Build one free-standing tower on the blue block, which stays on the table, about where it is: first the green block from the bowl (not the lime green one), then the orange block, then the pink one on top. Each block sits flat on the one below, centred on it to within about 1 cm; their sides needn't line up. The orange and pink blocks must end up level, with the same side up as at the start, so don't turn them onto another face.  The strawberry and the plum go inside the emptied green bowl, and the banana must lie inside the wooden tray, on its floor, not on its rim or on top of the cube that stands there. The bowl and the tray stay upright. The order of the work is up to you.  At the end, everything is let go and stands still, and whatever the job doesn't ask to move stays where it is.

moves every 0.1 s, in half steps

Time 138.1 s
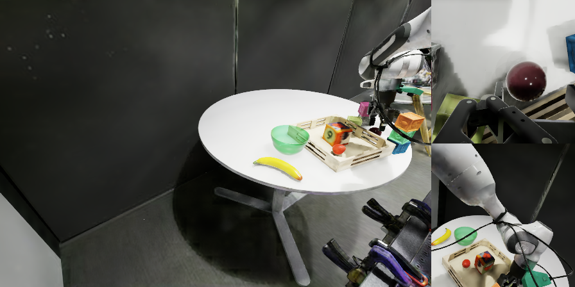C534 R673626451504598482488483402074e637506362

R503556498
R503536501506500498500
R502524503507500500500
R500514504507500500500
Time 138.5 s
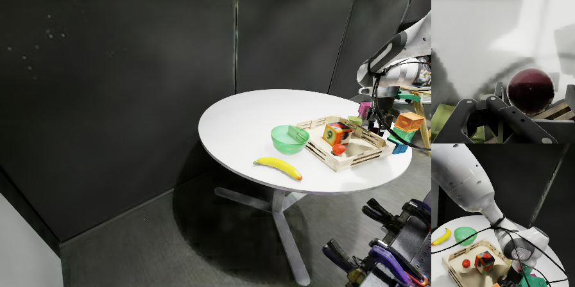C534 R673631451504598482489483402074e637508363

R500510504
R499508503
R501508502
R501508502506500501460
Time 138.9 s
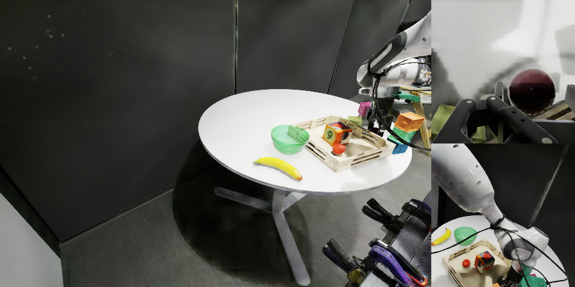C534 R673632451505598483489484402071e637509363

R501508502506500501460
R498506501503500501462
R497502499501500502471
R497500499501500502480
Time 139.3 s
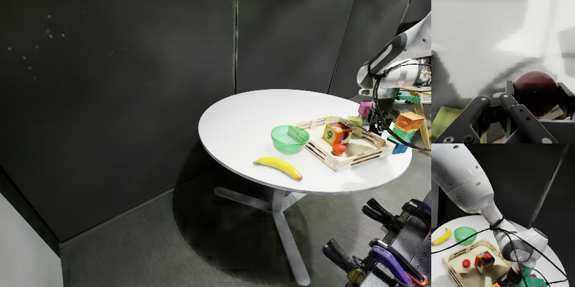C534 R674632451505599484488485402053e637508363

R497500499501500502480
R497500499501500502480
R496498498
R496466498
R496434498
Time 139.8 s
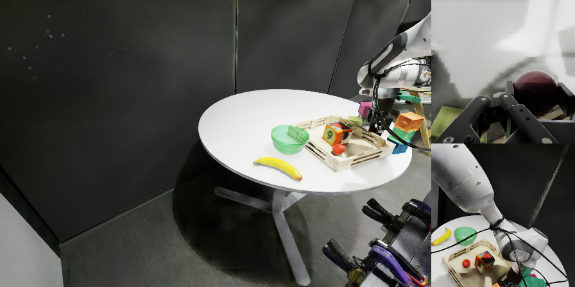C534 R674632451504599485488486402053e637507362

R491390496500502500490
R483354492499506498490
R447352479497514495490
R414366469494522490490
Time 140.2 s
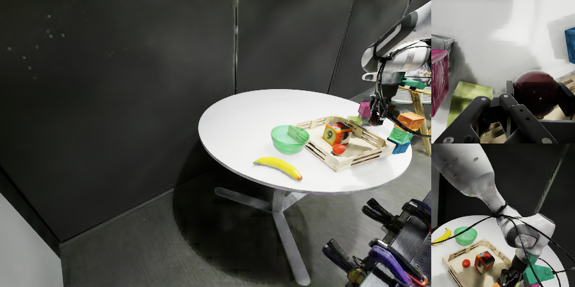C534 R669615454502599488485489402053e635498358

R397404461493526488490
R397438456491524486490
R408460456491524486490
R448474462491518486490
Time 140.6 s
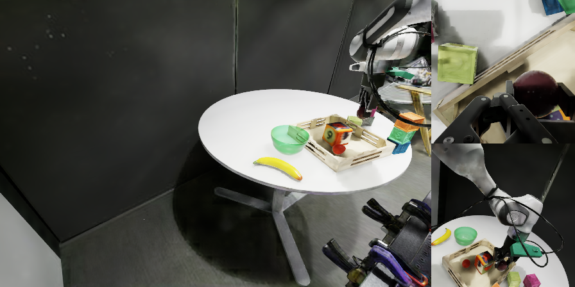C534 R651607451503599487474488404053e627490353

R453476466493518485490
R450476470493520485490
R437474471496522486490
R452474476496516486490
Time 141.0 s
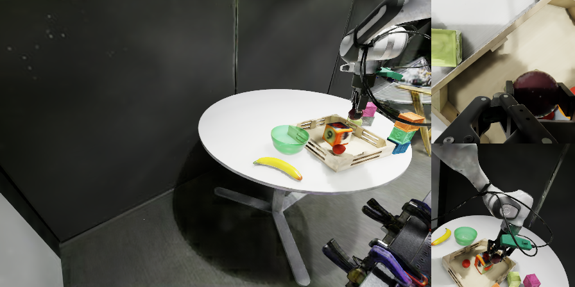C534 R640606448504599486466488407053e622488351

R447474476496516486490
R444476479496518486490
R436476477496520486490
R452478480496516486490
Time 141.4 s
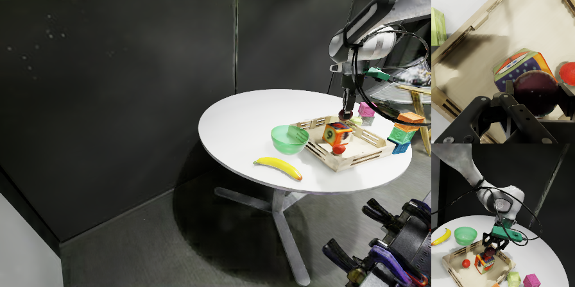C534 R629605446505599485459488410053e618486349

R448476478496518486490
R446476478496520486490
R436474477495522484490
R452476480496516486490
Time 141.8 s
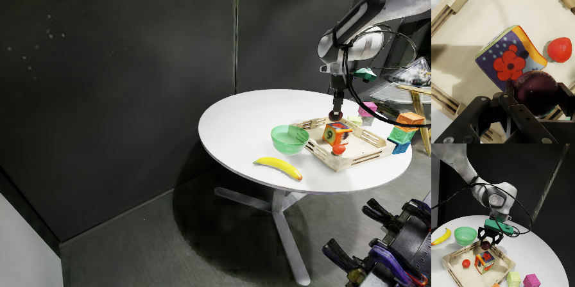C534 R617605444506599484451489413053e614486347

R448476481496516486490
R443476481498518485490
R435474479497522483490
R452476483498518485490
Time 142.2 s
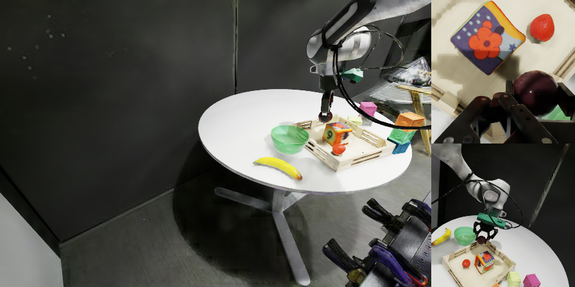C534 R606604442507598484445490417053e609485345

R445476485498518485490
R445476487498518485490
R435476487497520483490
R450476491496516486490
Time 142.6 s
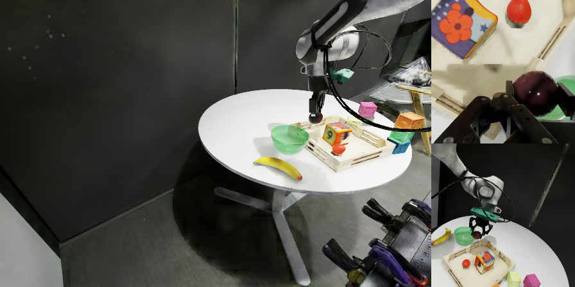C534 R595603439508598483438492422053e605485343

R444484493498518485490
R439494493498518485490
R429502493498522485490
R444502497498516485490
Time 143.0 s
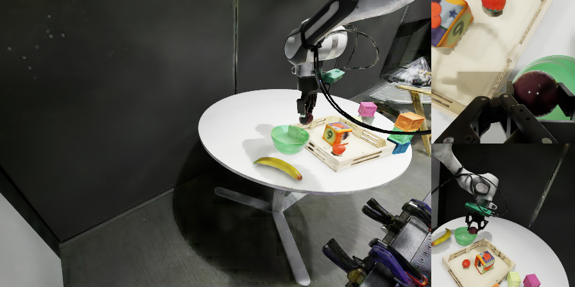C534 R584603436509598482432493427053e601486342

R446518496498518485490
R446532494498520485490
R441546490498522485490
R455536495497518488490
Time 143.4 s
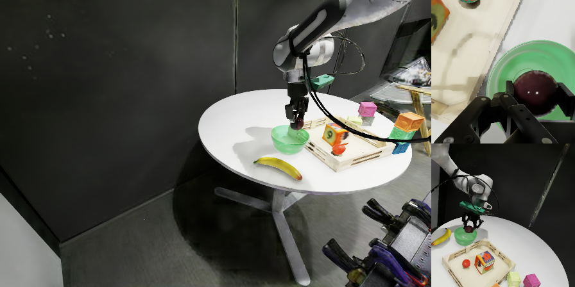C534 R575608433511597481426495432053e597489342

R469550496499518487490
R483562499500518488490
R490570499500520488490
R492564503501516490490
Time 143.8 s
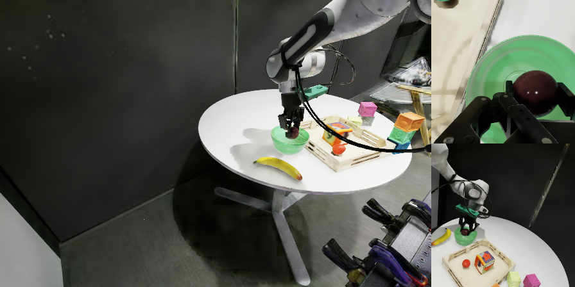C534 R572617429513597478421496438053e594494343

R497558507502512492490
R501546509503508493490
R502536511503506493490
R504530510503504493490
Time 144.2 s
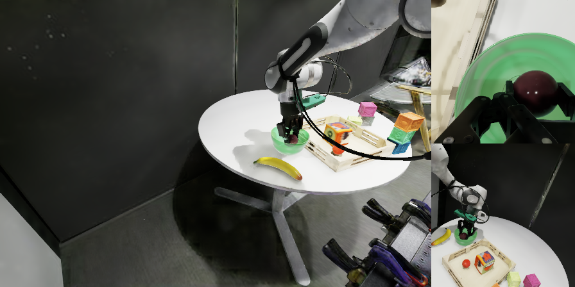C534 R572624428513597478420497440053e593497345

R503524508503504493490
R503522508501504494490
R502520506501504494490
R504520507502504496490
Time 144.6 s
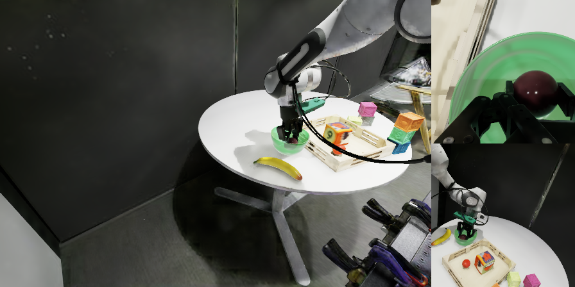C534 R572627428514597478420498440053e592499345

R504520507502504496490
R504516507502504496490
R504510507501504494490
R503506508
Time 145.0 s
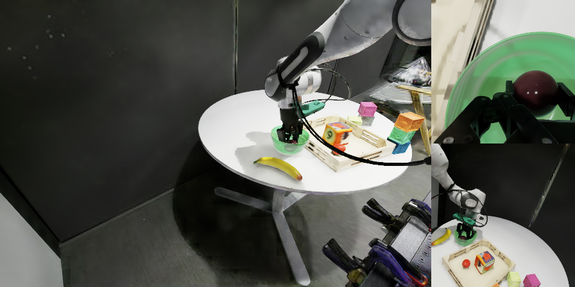C534 R573630427514597478420498441053e592500345

R502502511
R502500511
R502500511
R502500511
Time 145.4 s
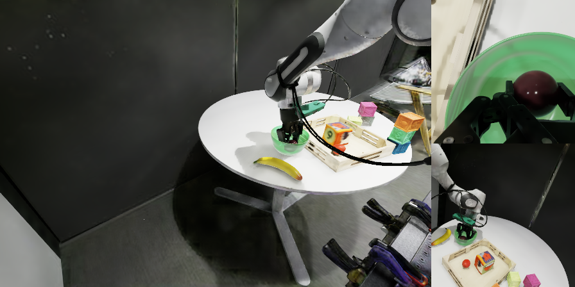C534 R573630427514597478419498442053e592500345

R502500511
R503500508
R504500507
R507500503
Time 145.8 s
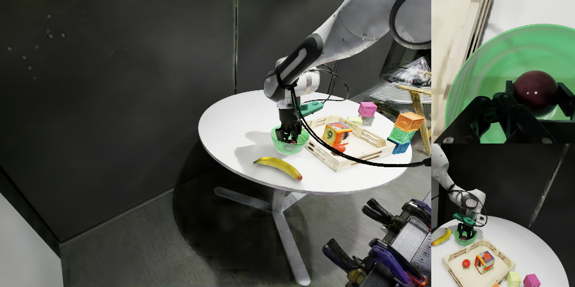C534 R572630429514597479418499442053e591501346

R507498500
R505496497
R502496496
R501496497
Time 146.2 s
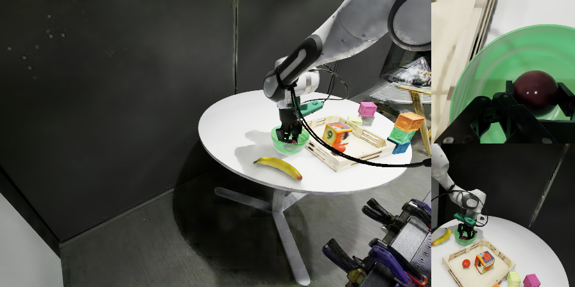C534 R573630429515596478419500442053e591501346

R500498496
hold
hold
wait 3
R502500499501500502514
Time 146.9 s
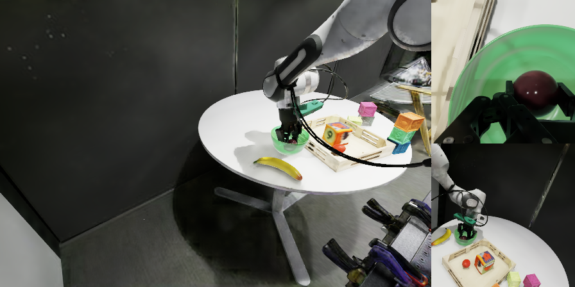C534 R573630429516596478419500442053e591501346

R501500497501500502511
R501500497501500502511
hold
hold
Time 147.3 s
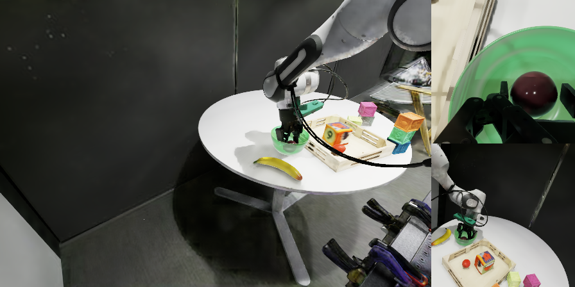C534 R573630429516596478419500442064e591501346

hold
R494470506
R490440514
R487400520502502503500
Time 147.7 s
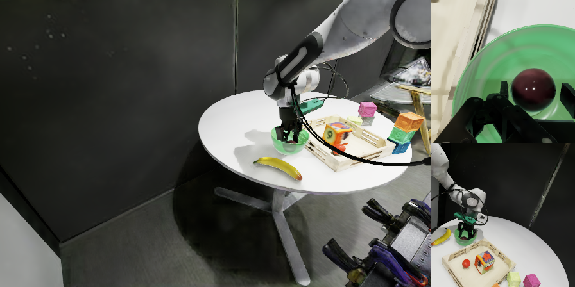C534 R572627430515597479419500442064e592499345

R489370524501504502500
R525368513507512503500
R562380501509518504500
R591420483510520505500
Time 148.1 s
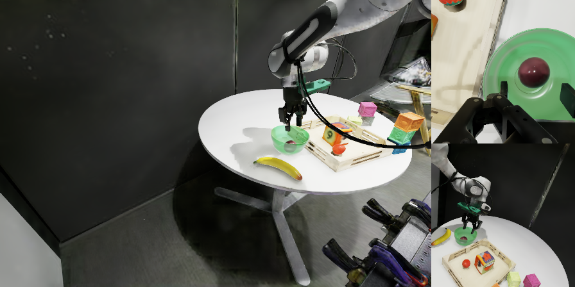C534 R576609434512598483416501446064e596490341

R603454468509520506500
R599480461511520507500
R593494460511518507500
R589500461513518509500
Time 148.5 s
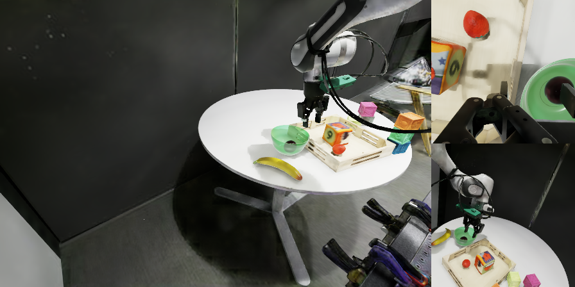C534 R591606431509599487411503455064e602480336

R586500465513516509500
R586502467512516511500
R582502469512516511500
R576502474512516511500
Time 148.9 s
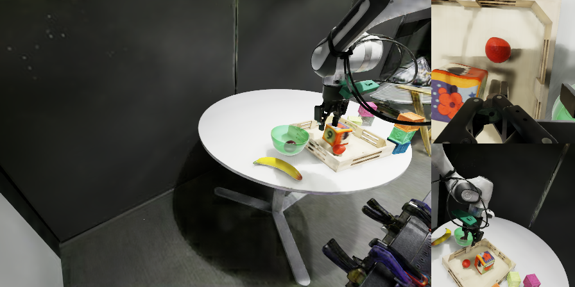C534 R606607426507599492407503464064e607475333

R557500481509512511500
R541506486509508511500
R529510494508506509500
R524514497508506509500
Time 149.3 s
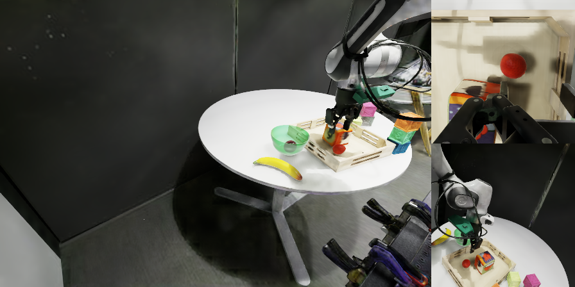C534 R614609423504600495405503469064e611472332

R519514500507504507500
R517512504507504507500
R513508506507502507500
R510506508507502507500
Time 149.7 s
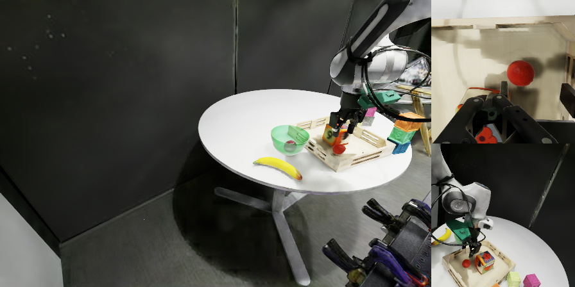C534 R617612422503600497404502472064e611472332

R508506509504502507500
R508506509504502507500
R506504510504502507500
R502502511504500507500
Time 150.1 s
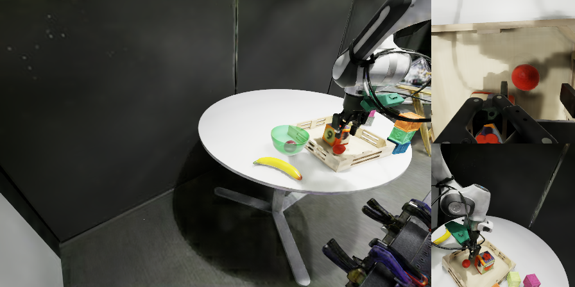C534 R619613421503600498404502473064e612472332

R499500513504500507500
R494498513504498507500
R492498514503498505500
R492496514503498505500
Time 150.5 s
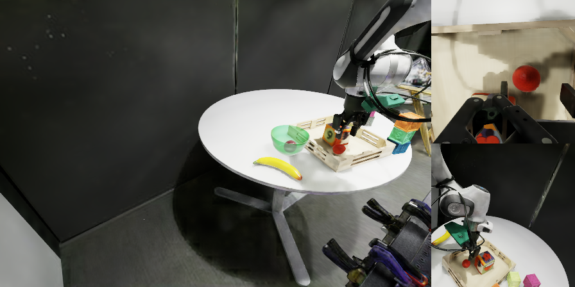C534 R619614421502600498404502473064e612472333

R493496516503498505500
R495496515
R497496511
R498496508
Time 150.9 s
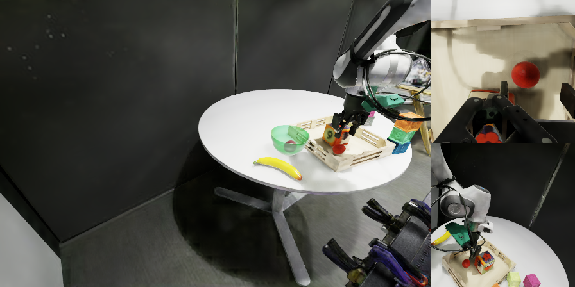C534 R619614422500600499404500473064e613472333

R499496506
hold
hold
hold
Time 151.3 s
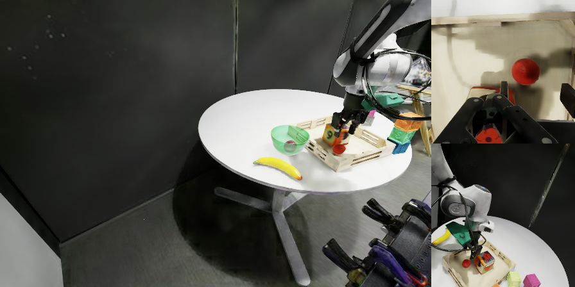C534 R619613423500600500404500473064e613472333

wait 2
R501532497
R501562497
R502576499
R507590503
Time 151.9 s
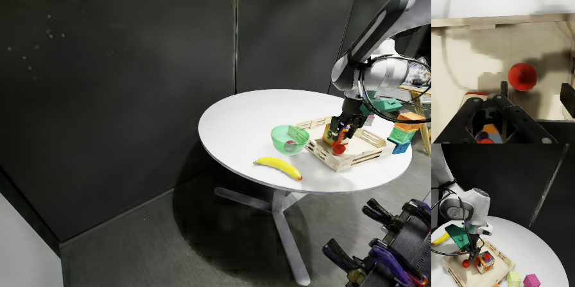C534 R618618421498600499404498473064e613474335

R509594506
R506582510
R507568512
R507548515
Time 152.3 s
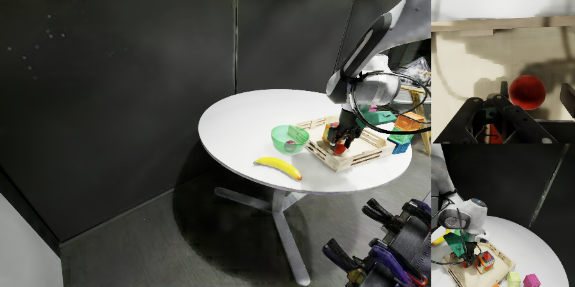C534 R618629421499600498404498473064e611480341

R507532515
R506522513
R505516511
R504514510
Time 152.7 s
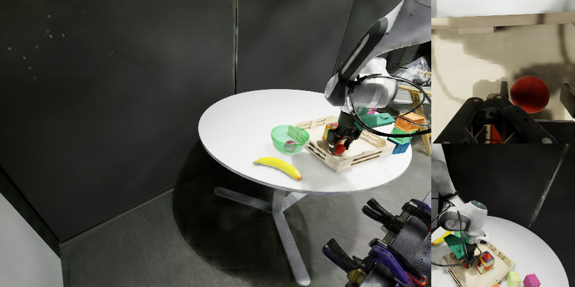C534 R618630421499600498404499473064e611481342

R505514508
R505516508503500498461
R504514507503500498461
R503510505501500497464
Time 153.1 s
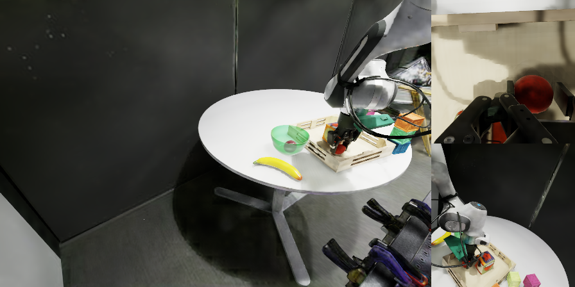C534 R618632422500600500404500473049e610482343

R502506503499500498474
R501502502500500500480
R502502499499500498480
R502502496499500498480
hold
R502470496
R502438496
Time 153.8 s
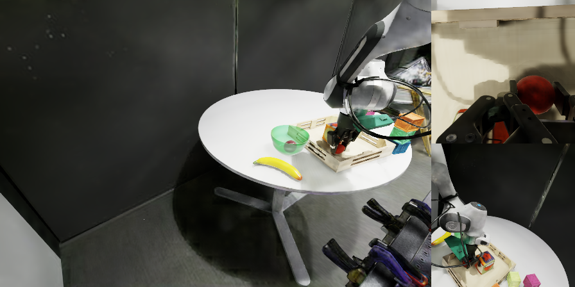C534 R619632423500600500404500473045e610482342

R501396497
R496358493
R465354494499486503490
R437366490500472507490
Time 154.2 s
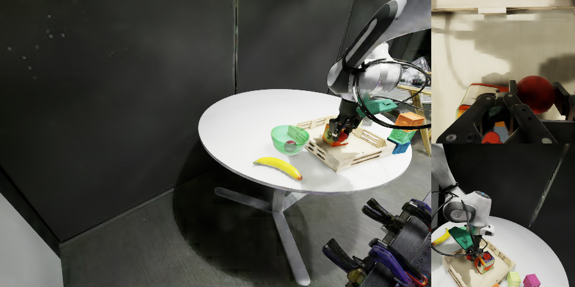C534 R617617427501600502405501468045e611476337

R416402487500464507490
R409434487499458506490
R423458487499464503490
R423470494499462503490
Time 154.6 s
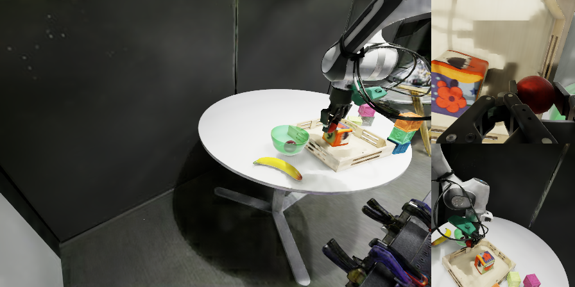C534 R604609427497600503412499452045e611472332

R423472501499460503490
R433472502499464503490
R429474507501462502490
R424478510501460502490
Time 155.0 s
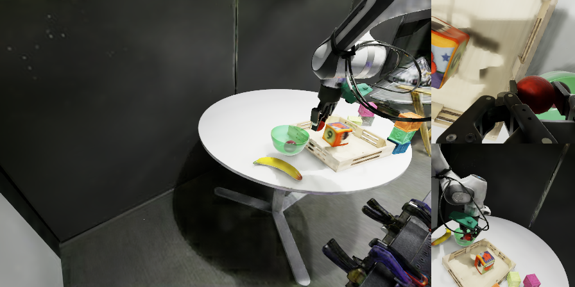C534 R593607429494600504422498437045e610472332

R433484509501464502490
R428492513501462502490
R424500515500460500490
R435502513500466500490
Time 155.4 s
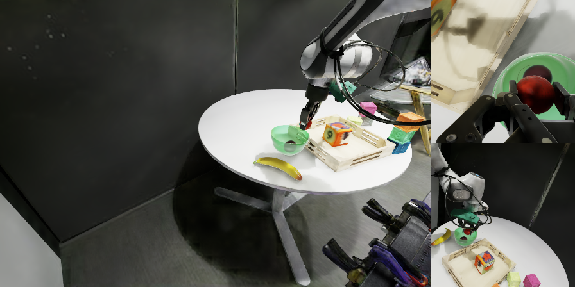C534 R581606430492600505435498424045e608474333

R434514515500464500490
R432524517501460502490
R444522516501464502490
R447536517501464502490
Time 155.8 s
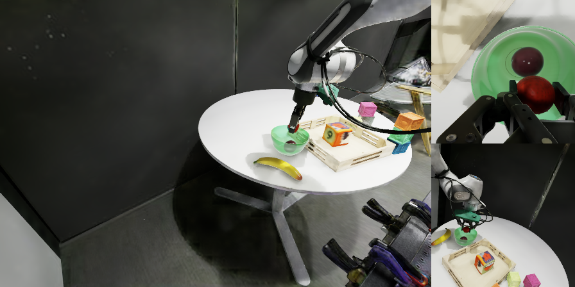C534 R571611432490599504450498414045e605478336

R455542519503466501490
R460544518504466502490
R471532518504476502490
R479528516504480502490
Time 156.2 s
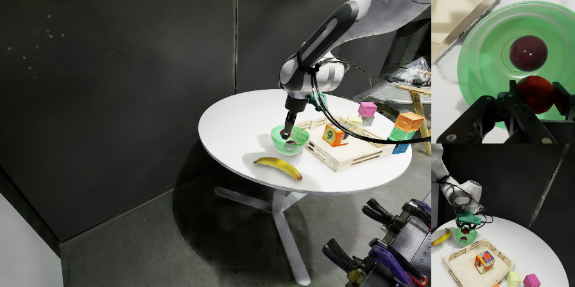C534 R565618432489599502463498407045e603484340

R485522514504482502490
R487520513504484502490
R489516512504486502490
R490512511504488502490
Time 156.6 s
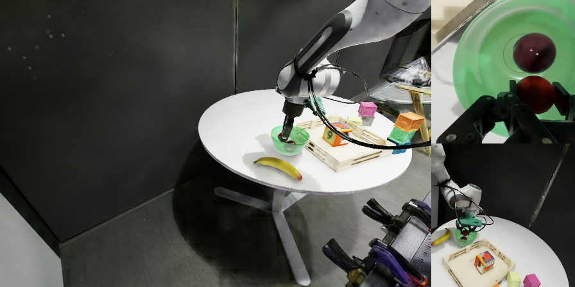C534 R564623433488599502469498405045e602487343

R490510511504490502490
R489508509504490502490
R489508509504490502490
R491506508503492501490
